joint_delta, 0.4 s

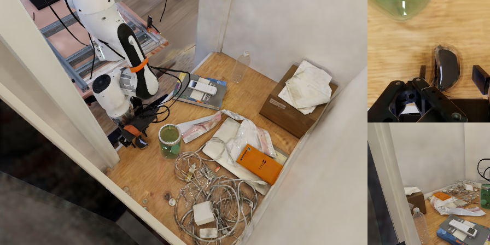R joints -28 24 7 -137 47 172 107, 491 -209 35, 28 6 -96, 11 -99 -3, 64. Camera 917 -361 997, -34 32 -88, 67 74 2

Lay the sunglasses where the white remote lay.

R473552535521527537465501
